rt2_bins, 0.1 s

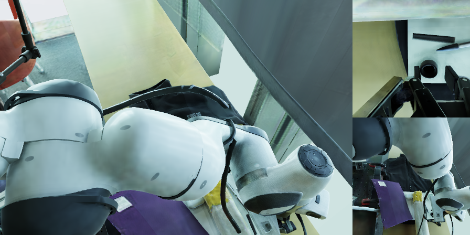R 721 -163 45, 0 0 -100, -1 100 0, 40. Camera 388 -301 862, 22 55 -81, 93 -37 0

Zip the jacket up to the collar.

0 128 128 132 128 128 128 139
